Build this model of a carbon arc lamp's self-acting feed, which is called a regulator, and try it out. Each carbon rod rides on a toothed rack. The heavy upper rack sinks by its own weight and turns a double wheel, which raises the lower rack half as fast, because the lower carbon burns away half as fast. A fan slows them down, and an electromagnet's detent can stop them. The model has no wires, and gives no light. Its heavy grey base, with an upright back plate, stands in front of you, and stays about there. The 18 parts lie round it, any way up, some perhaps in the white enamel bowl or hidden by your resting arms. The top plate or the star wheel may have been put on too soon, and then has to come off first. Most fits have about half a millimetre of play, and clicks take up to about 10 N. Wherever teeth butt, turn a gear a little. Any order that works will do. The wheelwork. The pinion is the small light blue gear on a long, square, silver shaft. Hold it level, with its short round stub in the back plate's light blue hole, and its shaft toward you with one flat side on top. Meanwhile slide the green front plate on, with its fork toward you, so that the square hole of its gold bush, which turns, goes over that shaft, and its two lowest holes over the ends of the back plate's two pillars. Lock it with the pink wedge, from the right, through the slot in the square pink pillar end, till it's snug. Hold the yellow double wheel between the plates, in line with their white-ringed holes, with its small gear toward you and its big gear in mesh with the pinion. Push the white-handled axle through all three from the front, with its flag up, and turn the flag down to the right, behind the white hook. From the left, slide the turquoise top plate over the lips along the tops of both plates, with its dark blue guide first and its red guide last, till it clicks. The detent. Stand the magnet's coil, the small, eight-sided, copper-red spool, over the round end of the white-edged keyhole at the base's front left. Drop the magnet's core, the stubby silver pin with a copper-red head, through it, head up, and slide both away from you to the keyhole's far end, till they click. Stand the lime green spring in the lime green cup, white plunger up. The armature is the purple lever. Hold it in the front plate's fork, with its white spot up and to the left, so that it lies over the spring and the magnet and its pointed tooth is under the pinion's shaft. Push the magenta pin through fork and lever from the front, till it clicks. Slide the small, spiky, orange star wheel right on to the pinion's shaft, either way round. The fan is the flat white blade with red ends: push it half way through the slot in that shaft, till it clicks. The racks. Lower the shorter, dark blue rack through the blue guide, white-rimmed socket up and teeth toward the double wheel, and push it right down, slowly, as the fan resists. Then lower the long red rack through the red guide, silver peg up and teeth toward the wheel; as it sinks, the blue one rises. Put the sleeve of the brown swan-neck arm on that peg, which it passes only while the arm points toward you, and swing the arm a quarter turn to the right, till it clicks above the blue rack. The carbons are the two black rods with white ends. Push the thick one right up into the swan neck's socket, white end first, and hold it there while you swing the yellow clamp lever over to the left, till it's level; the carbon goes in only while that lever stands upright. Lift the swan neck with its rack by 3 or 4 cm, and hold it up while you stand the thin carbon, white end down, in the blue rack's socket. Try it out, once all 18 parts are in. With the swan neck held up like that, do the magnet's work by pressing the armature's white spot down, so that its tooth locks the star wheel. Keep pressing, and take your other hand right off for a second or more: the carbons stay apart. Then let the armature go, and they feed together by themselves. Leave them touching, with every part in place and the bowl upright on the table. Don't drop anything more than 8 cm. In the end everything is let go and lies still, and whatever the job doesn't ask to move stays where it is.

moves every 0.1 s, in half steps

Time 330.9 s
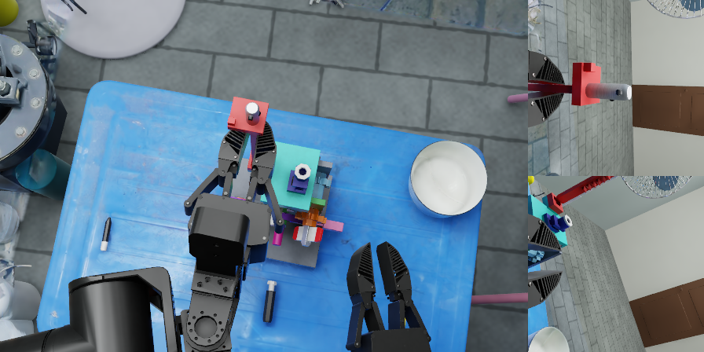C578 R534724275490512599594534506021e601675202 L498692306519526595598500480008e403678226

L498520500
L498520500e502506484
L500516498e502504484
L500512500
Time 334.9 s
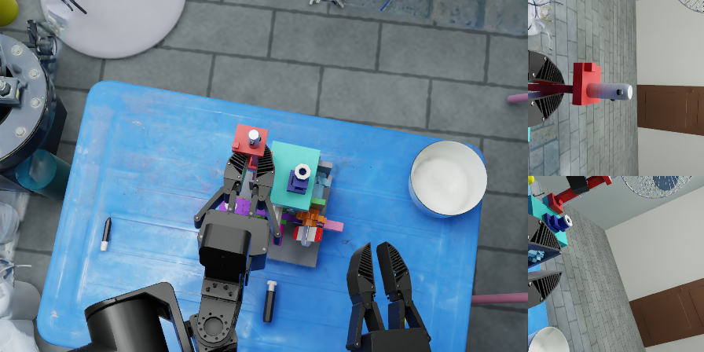C578 R534724275490512599594534506021e601675202 L498718307520526595598500480008e408682219

L498520498
L498518498
L498518498
L500520498
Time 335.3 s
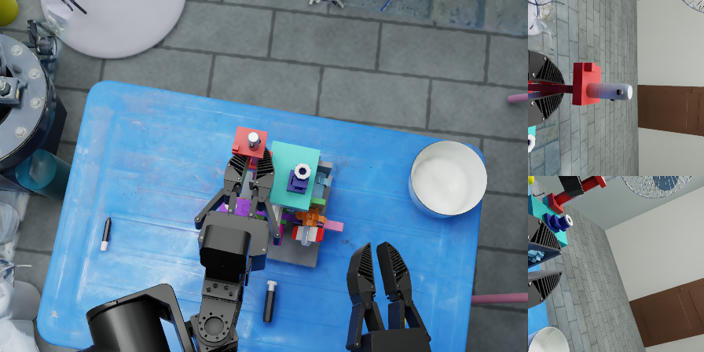C578 R534724275490512599594534506021e601675202 L498721307519526595598499480008e409683218

L500520498
L500520496
L498520496
L498520498
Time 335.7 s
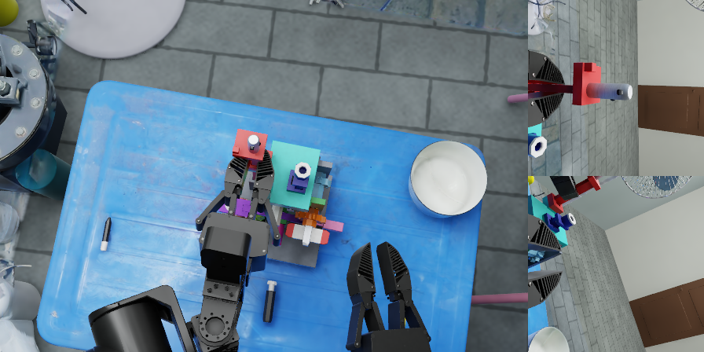C578 R534724275490512599594534506021e601675202 L498724307519526595598499480008e410684217

L500520498
L500520496
L498516496
L498510496
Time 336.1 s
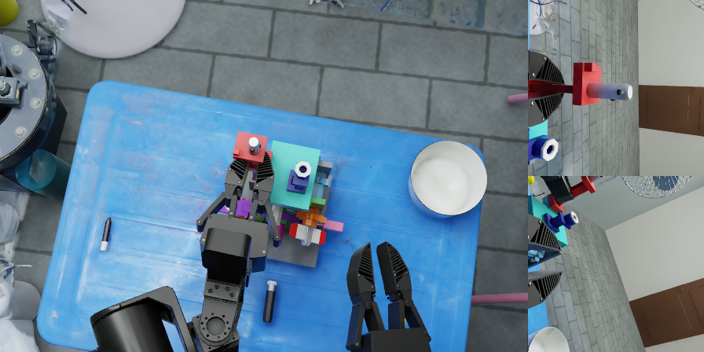C578 R534724275490512599594534506021e601675202 L498726307519526595598499480008e411684217

L500506498
L500506498
L500504496
L498504498
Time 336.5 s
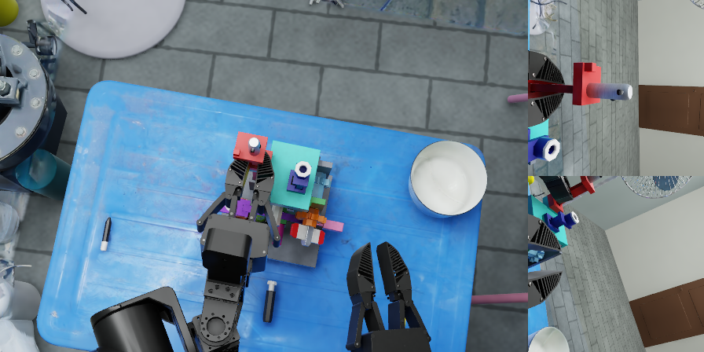C578 R534724275490512599594534506021e601675202 L498727307519526595598500480008e411684217

L498504498
hold
hold
hold
R505508493493496491535 L500502498500500500514
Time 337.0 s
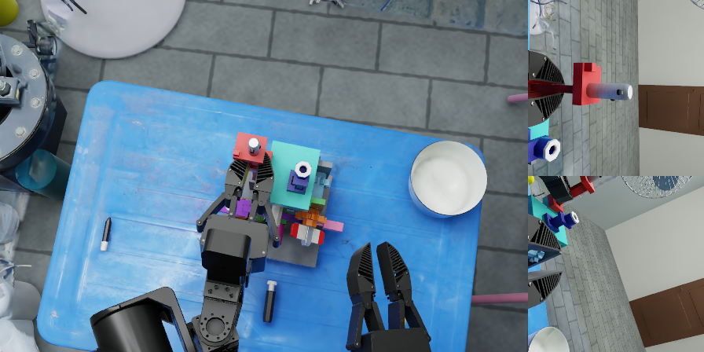C578 R534724275489513599594533506025e602674203 L498727306520526595598500480009e411684217

R511514487486492482535 L500502498500500500514
R520522478476484469525 L497496488500500500511
R523528471467478460509 L496488480500500498505
R526528467465472456500 L496486462
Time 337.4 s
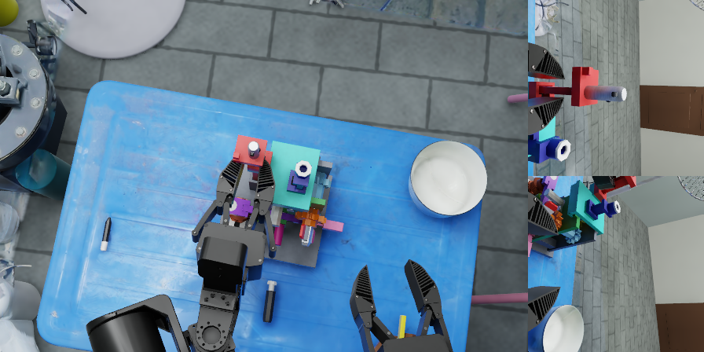C578 R539731269483536592599509514054e614663205 L497727303519526595598500480020e409683215

R524524467467468458500 L494482452
R527524469469464459500 L497486458
R527526469467462460500 L499488472
R527526471470458463500 L501490488
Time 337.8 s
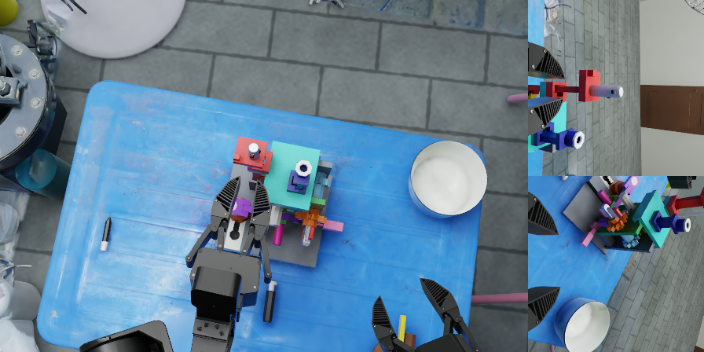C578 R545739261476564573590486542055e624646209 L495725296520527594598500480021e407682212

R525522471470456467500 L502492496
R529526470470454467500 L504494500
R527524477472452471500 L502496500
R530526478475450475500 L502496502
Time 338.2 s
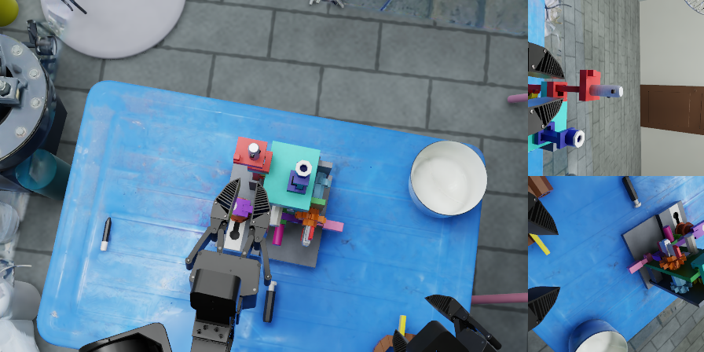C578 R551746253472585545564482574055e628636212 L495725295520527594598499480021e406682212

R529526476473448477500 L502496502
R531526476474446481500 L502496502
R530526478474446485500 L502496502
R524544481479454488500 L502496502
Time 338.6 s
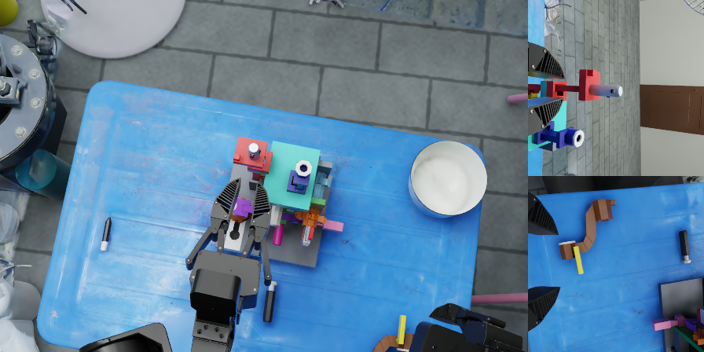C578 R556751246471594517532493595055e629634214 L495725295520527594598499480021e406682212

R512558484481462492500
R501554490489480495500
R495542505
R494524501
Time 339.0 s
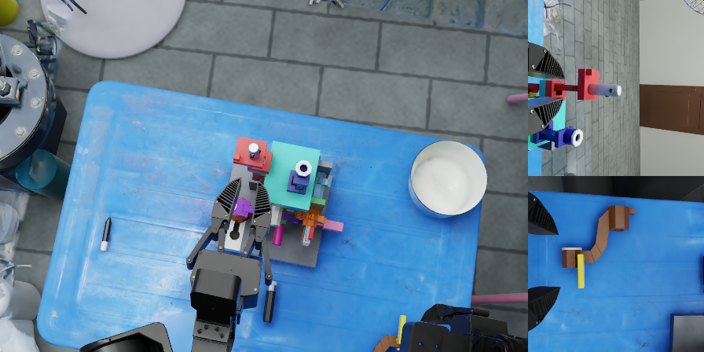C578 R557761245473596505515499599055e626641218 L496724296520526594598499480021e406682212

R498508498e497510492
hold
hold
hold
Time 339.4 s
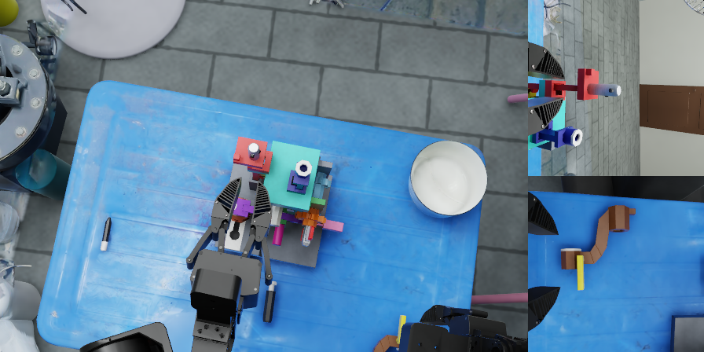C578 R557762245473596505515499599055e625642217 L496724296520526594598499480021e406682212

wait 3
R492514501
R488528501
R492522499
R496520496
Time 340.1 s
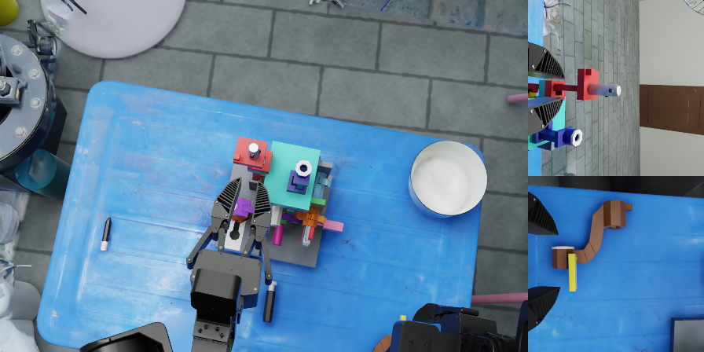C578 R555766245473596505515499599055e624646218 L496724296520526594598499480021e406682212

R496520496498500500500
R495520495
R496516496
R496514496
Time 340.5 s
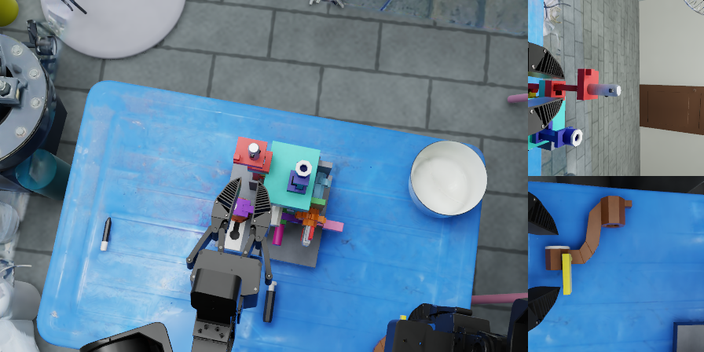C578 R554769245473596504515500599055e622648219 L496724296520526594598499480021e406682212

R496514498
R498516496
R498512496
R500508496498500500460
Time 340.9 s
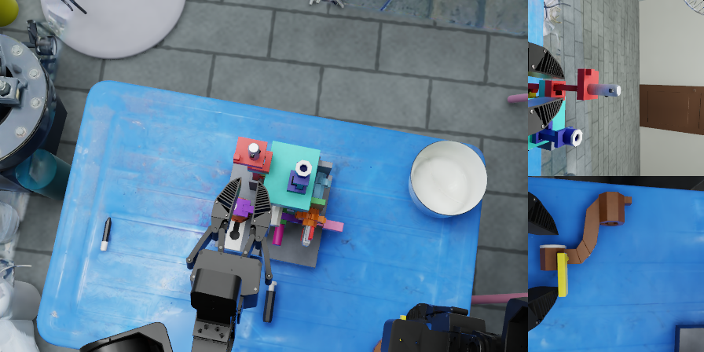C578 R553772245473596504515500599055e621650220 L496724296520526594598499480021e406682212

R500504496500500500460
R500502498500500500460
R500502496498500500473
R500502496498500500475
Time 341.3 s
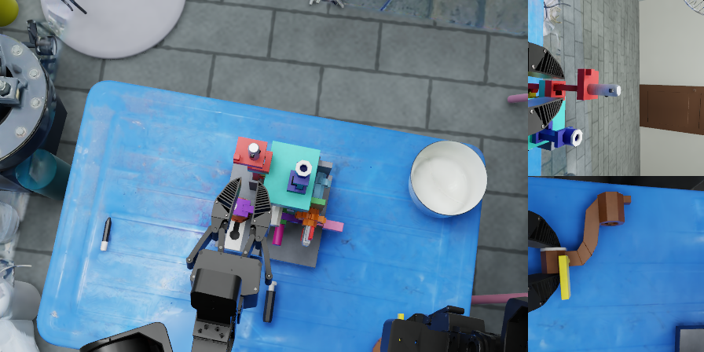C578 R553772245472596504515500599026e621650220 L496724296520526594598499480021e406682212

R500502498500500500475
R500502498500500500475
R500478498 L505492493495508507516
R500456498 L511482489490516515516
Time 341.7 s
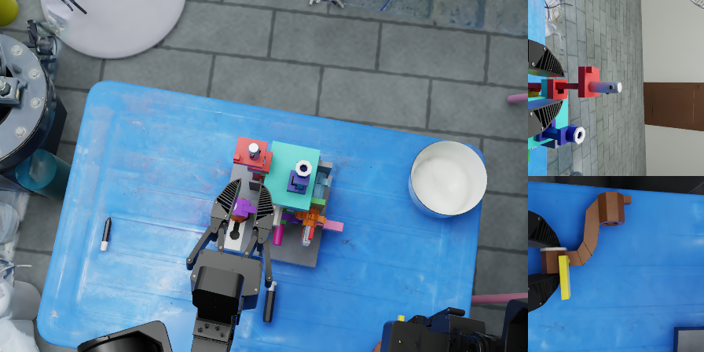C578 R553769244473596504515501599026e622648219 L496724295522530593597502476029e404681214

R506424519518494500490 L518462480485528524512
R511406539534490502490 L525450473479538529505
R517394544546486499490 L527436473481546528500
R518390552554484498490 L527434477483550528500
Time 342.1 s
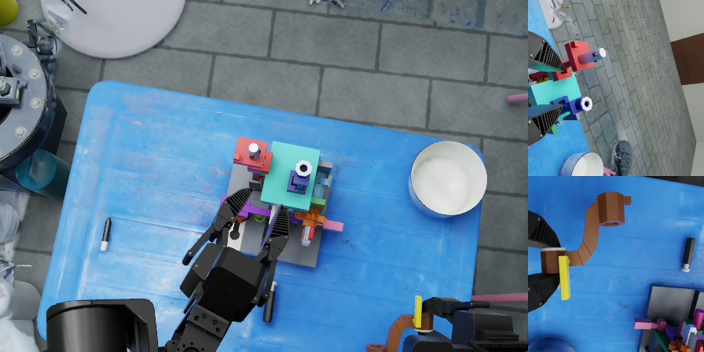C578 R556753253473593524508477597026e628637215 L501717289536548580587515452037e396674222

R518390550556484496490 L526434485487550526500
R520392548557486491490 L526432495488552521500
R510394549557488487490 L523434509490554519500
R500400548556490483490 L523432524494554519500e513452595
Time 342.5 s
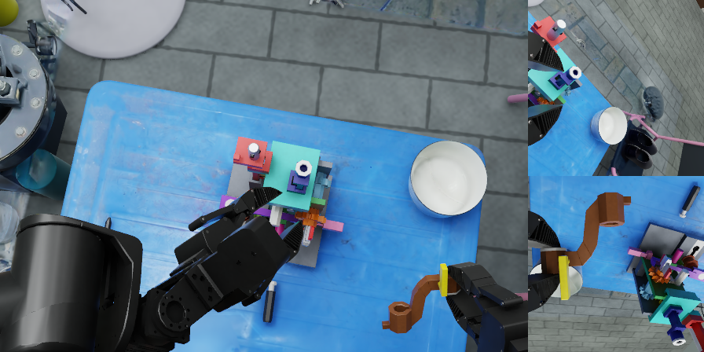C578 R560726268475572564493433573026e631626209 L507705284555567550552519417037e394664242

R480404551556492481490 L524434535496554515500e513440595
R466412550554494482490 L523438544495554511500
R445418551556498479490 L518442552499556508500
R437428550554500478490 L520446548498554504500
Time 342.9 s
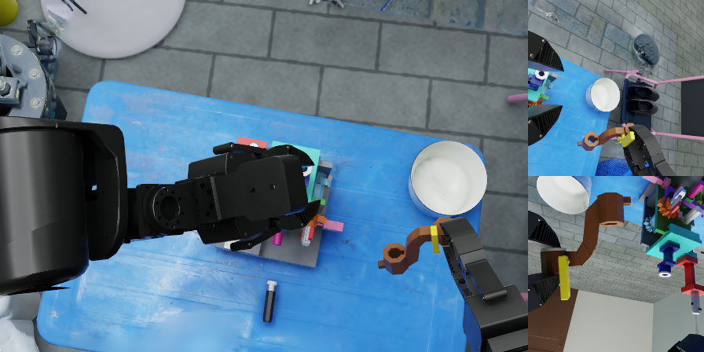C578 R553707280481544588478411539026e627640210 L513693290566572520512517402037e396650258

R455462525533500486490e460598503 L508468531498534504500
R448454534538504483490e438610505 L512478533500528502500
R439440549549508474490 L525484525496540498500
R426430557555508471490e405622499 L527500525498524498500
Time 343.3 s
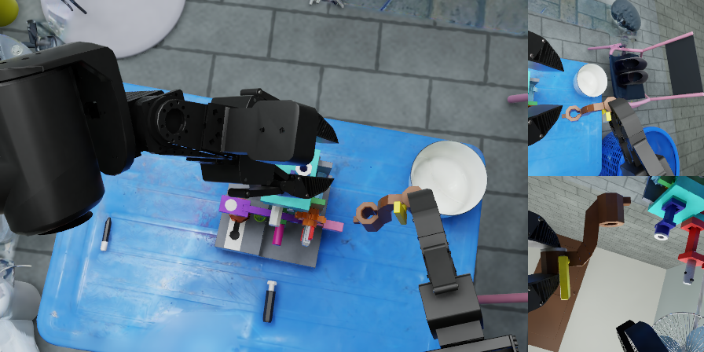C578 R542696288486520597467407515026e615660211 L518688295569572502487516402037e398641265

R428430559557512469490e401608483 L524524513
R449450546543514475490e419580477 L516520498
R478478533522512485490 L502510500
R494492515509506493490 L498504502
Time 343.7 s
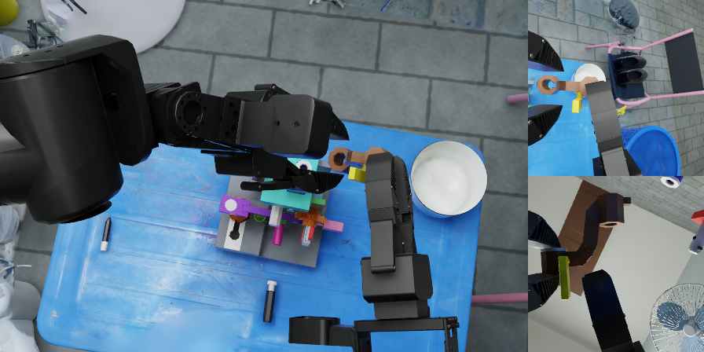C578 R532687296494496600454411494026e602674209 L520690296569572501486515402037e400641267

R500498504 L498504502
L498504502
L498504500
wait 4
L510512503502504500500
